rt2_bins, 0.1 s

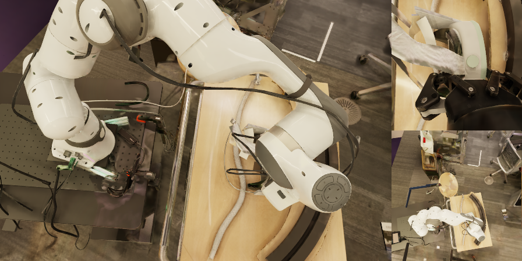R 613 -65 51, -3 43 -90, 100 2 -2, 87. Camera 405 -335 806, -5 43 -90, 99 11 0

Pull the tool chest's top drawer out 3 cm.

0 127 125 138 129 128 128 0
